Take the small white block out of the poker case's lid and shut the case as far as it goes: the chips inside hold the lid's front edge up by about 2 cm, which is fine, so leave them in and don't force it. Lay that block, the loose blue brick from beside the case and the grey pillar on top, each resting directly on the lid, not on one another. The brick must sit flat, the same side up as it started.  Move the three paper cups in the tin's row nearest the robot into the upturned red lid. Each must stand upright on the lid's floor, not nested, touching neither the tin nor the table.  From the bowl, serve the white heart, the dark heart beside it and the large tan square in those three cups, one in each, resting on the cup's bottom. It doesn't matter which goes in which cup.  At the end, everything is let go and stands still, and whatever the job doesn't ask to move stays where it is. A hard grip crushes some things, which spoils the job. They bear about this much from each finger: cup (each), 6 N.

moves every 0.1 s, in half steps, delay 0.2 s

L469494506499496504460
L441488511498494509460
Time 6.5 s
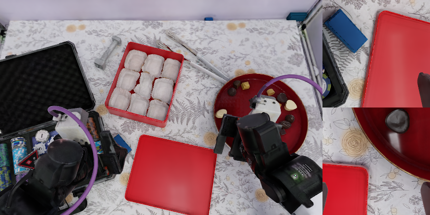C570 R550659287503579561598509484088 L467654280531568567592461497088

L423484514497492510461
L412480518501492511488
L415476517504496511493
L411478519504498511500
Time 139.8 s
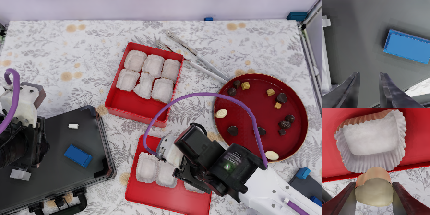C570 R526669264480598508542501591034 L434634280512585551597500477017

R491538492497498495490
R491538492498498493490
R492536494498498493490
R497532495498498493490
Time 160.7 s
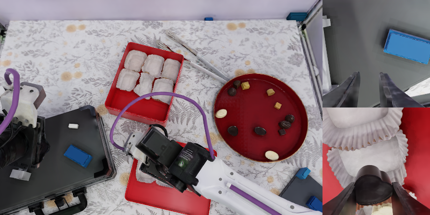C570 R504675269474596512543501590033 L434634280512585551597500477017

R497520497
R497528497
R496530499
R496528502
R496524505
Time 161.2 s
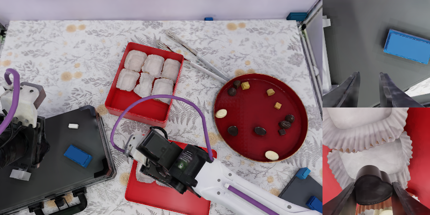C570 R505678268474596512543501590033 L434634280512585551597500477017

R496522505
R496522505
R496522505
R497516503
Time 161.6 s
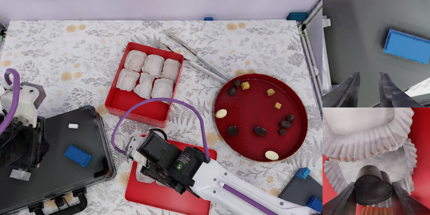C570 R505681268474596512543501590033 L434634280512585551597500477017

R497510503
R497504503
hold
hold
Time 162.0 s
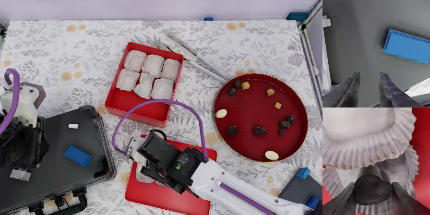C570 R504683268474596512543501590033 L434634280512585551597500477017

hold
hold
hold
hold
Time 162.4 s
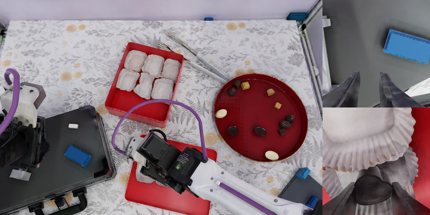C570 R504684268474596512543501590033 L434634280512585551597500477017

hold
R500498500500502500514
R500500500500502500508
R500498500500502500506
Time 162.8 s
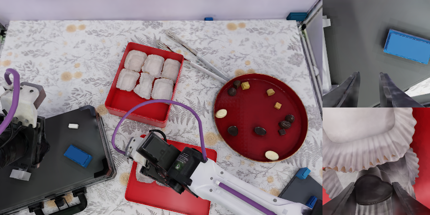C570 R504684268474596512543501590033 L434634280512585551597500477017

hold
hold
hold
hold
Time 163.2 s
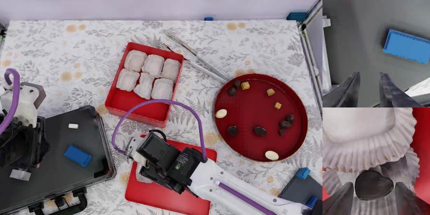C570 R504684268474596512543501590041 L434634280512585551597500477017

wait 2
R500476500
R500452500
R500430500
R496410505
R519418524503508503500
R543430542503516503500
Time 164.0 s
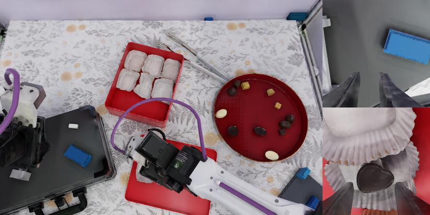C570 R504681268475596510543501590041 L434634280512585551597500477017

R560450553502520501500
R573464566502524501500
R570470572503524503500
R567472572505522504500
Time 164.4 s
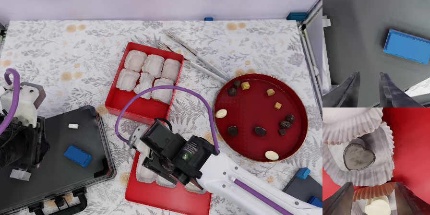C570 R508674273476596512550501587041 L434634280512585551597500477017

R548472555505514504500
R548472558505514504500
R551472561505514504500
R562476573506518502500
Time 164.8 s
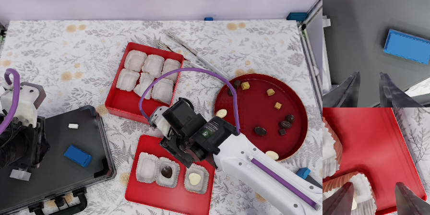C570 R518674282479597515562501579041 L434634280512585551597500477017

R552482559503514503500
R552488556502514501500
R552494556502514501500
R564496567500518500500
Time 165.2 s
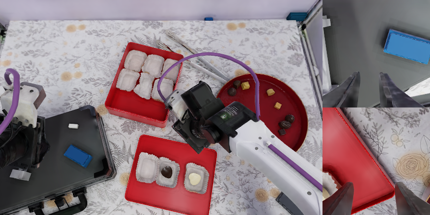C570 R526671291480596520570500571041 L434634280512585551597500477017

R555496556500514500500
R555494559502514501500
R553494558502514501500
R561494567500516500500
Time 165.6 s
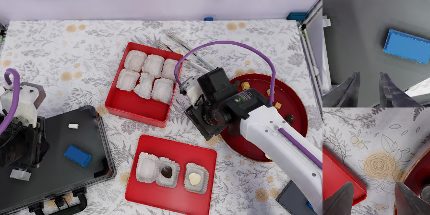C570 R535672299482596522577500563041 L434634280512585551597500477017

R553494558499514502500
R558494556499514502500
R557494553499514502500
R565494562499518502500
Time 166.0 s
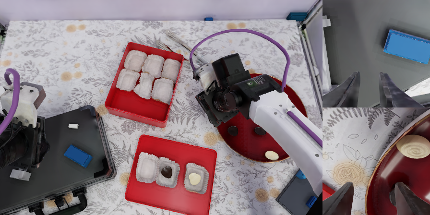C570 R542672308485596524583500555041 L434634280512585551597500477017

R554494553499514502500
R557496550499516502500
R557496550499516502500
R566494561499520502500
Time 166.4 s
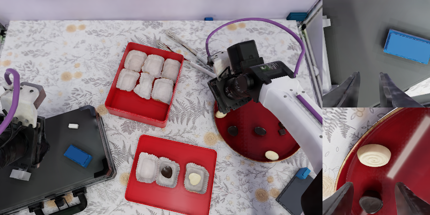C570 R550672317487596525589500546041 L434634280512585551597500477017

R557496550499518502500
R561496549499520502500
R561496546497520500500
R563494553499522502500
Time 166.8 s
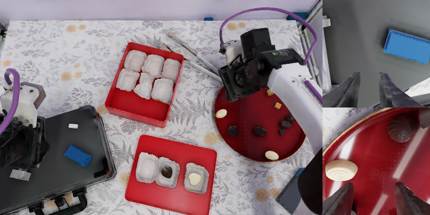C570 R558673326489596527592500539041 L434634280512585551597500477017

R561496549499520502500
R554506532496518502500
R542510522496514502500
R533514520497512500500
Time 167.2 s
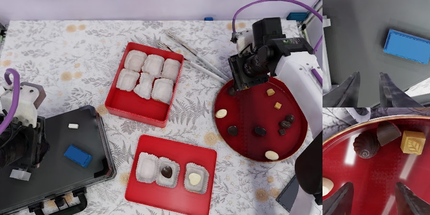C570 R565673334491595528595500530041 L434634280512585551597500477017

R530512517497510500500
R530508517500510500500
R531504516500510500500
R531502513500510500500
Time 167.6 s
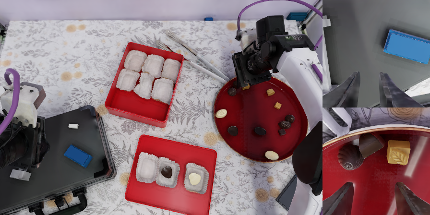C570 R567676337492596527596501527041 L434634280512585551597500477017

R530502517500510500500
R530504517500510500500
R528504513500508500500
R523500506500506500500
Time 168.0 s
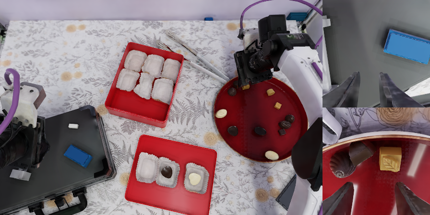C570 R569677339492596527597501524041 L434634280512585551597500477017

R522496502
R519494503
R519494503
R519494503
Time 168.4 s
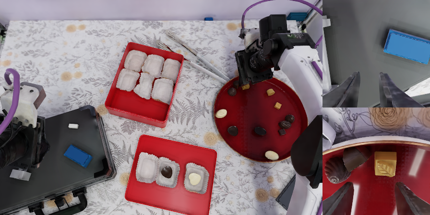C570 R570678340492596527597501522040 L434634280512585551597500477017

R517494504
R513494503
R505496504
hold
R497502497
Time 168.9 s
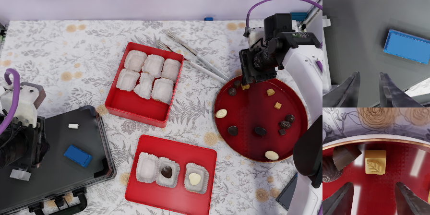C570 R573677340493596528598501520040 L434634280512585551597500477017

R497502497
R497504497
R497504497
R497504497
R498504499
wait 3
R500512500498502499493
R500522500498504499493
R499530502498504499495
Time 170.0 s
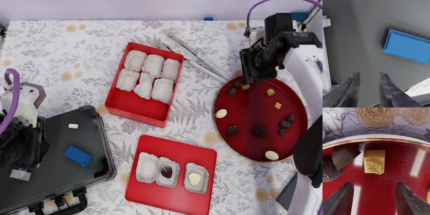C570 R573677340493596528598501520040 L434634280512585551597500477017

R500532500
R500530503
R500528503
R499524507
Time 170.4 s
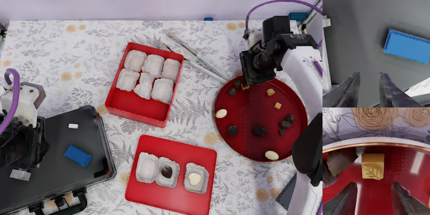C570 R574681340494596526598501519034 L434634280512585551597500477017

R499524504
R499522504
R499518504
R499512504
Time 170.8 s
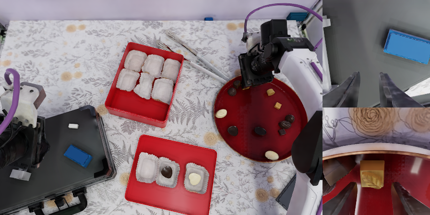C570 R574684340494596526598501519034 L434634280512585551597500477017

R499508504
R499506502
R499506502
R500506500
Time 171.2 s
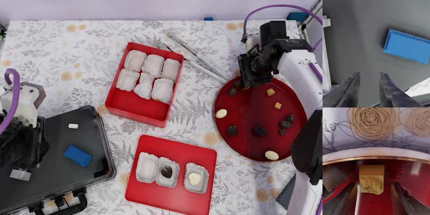C570 R574685340494596527598501519034 L434634280512585551597500477017

R500504500
hold
hold
hold
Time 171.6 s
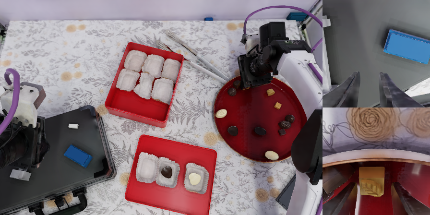C570 R574686340494596527598501518034 L434634280512585551597500477017

hold
hold
hold
R498498499500500500479
R498498499500500500479
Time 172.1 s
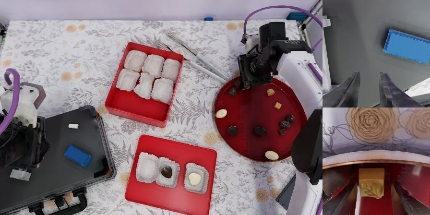C570 R574686340494596527598501518034 L434634280512585551597500477017

R498498499500500500484
R500498500502500501492
R499496502502500501492
R499496502502500501493
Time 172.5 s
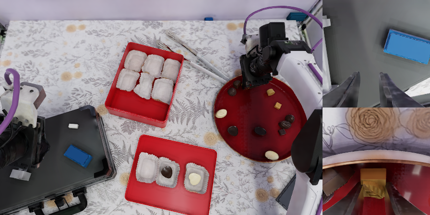C570 R574686340494596527598501518021 L434634280512585551597500477017

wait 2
R500476500
R500454500
R485416490500498500490
R471380478500496500490
R450386463504492501490
R429402448506486499490
R420428436506484499490
R419454435503484500490
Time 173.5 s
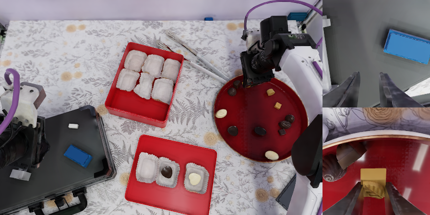C570 R570677337494596526598501519021 L434634280512585551597500477017

R425474437501486498490
R431478445504486498490
R430474449507486501490
R426466454510486501490
